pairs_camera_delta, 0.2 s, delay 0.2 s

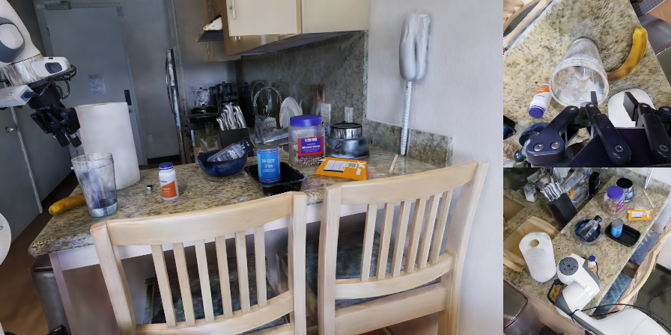R -477 -66 847, 22 82 53, -91 -2 41, 38. Camera 347, -8 -95 -29

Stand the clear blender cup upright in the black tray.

position x=+6 y=+22 z=+16 rotation rx=-0.1 ry=-0.2 rz=-0.1 grip=+1
